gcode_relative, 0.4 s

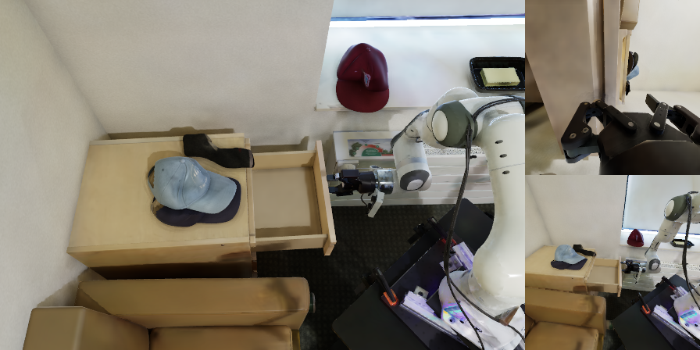R 516 -4 -50, 61 79 -3, 4 1 100, 89. Camera 189 547 1196, 35 -29 -89, -64 -77 0

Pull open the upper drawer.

G91 G1 X-1.0 Y-1.4 Z-11.5 A-0.1 B0.4 C-0.1 S88.4
